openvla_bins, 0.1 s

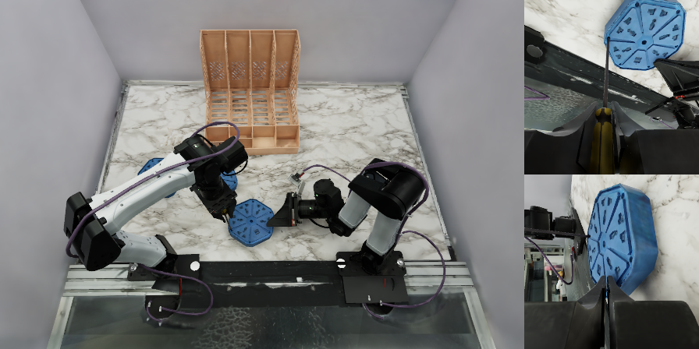R 29 144 978, -96 5 29, 30 16 94, 0. L -98 106 847, 3 48 88, 80 -53 26, 17. Camera 967, 3 -48 -88

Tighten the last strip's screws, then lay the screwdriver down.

128 128 128 128 128 128 0 127 125 129 128 126 126 1
